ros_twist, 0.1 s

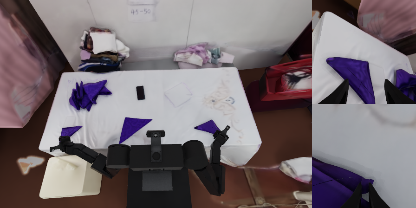R 241 -529 30, 48 -43 -77, -67 -75 0, 9. L 198 722 130, 49 75 -43, 72 -8 69, 49. Camera -160 -12 1343, 47 1 -88, -2 -100 -2

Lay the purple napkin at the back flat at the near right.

right_twist: {linear: {x: -0.024, y: -0.019, z: -0.009}, angular: {x: 0.00, y: 0.00, z: 0.00}}
right_gripper: {position: 0.000}
left_twist: {linear: {x: 0.000, y: 0.000, z: 0.000}, angular: {x: 0.00, y: 0.00, z: 0.00}}
left_gripper: {position: 0.050}
